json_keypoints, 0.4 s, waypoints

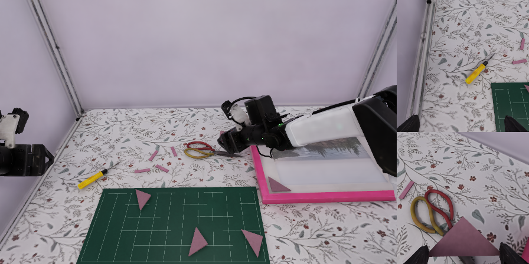R 469 -88 87, 65 49 -58, 60 -80 1, 70. L 279 397 206, 69 -5 -72, -6 -100 1, 84. Camera -161 -6 635, 77 2 -64, -2 -100 -5
{"right": {"points": [390.7, -146.8, 156.1, 442.3, -52.5, 86.5, 496.2, -124.0, 87.1]}, "left": {"points": [195.8, 402.5, 292.2, 275.8, 344.6, 206.3, 282.5, 448.8, 205.7]}}

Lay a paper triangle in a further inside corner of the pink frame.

{"right": {"points": [452.2, -260.5, 179.4, 545.5, -206.5, 111.7, 552.9, -291.1, 107.7]}, "left": {"points": [195.7, 402.5, 292.2, 275.9, 344.2, 206.6, 282.5, 449.1, 205.8]}}
